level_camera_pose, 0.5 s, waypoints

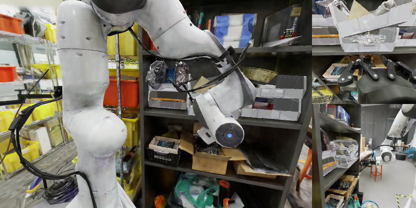R 299 252 638, 30 22 93, 95 0 -31, 70. Camera 289, 0 27 96, 100 -1 0
R575563409530522593595500469070

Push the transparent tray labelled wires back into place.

R574563409530521593595500469070
